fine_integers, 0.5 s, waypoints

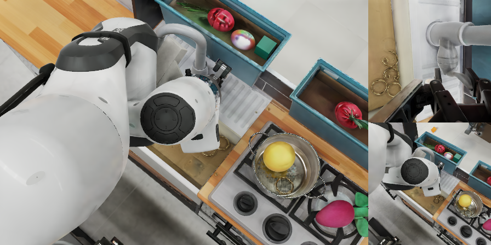R 728 -46 187, 51 15 -85, 86 1 52, 38. Camera 444 -221 984, 23 20 -95, 66 -75 0
72804,-4563,18686,19152,20129,6900,3821

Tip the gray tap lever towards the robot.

68782,-4671,17923,20146,21038,5423,3773
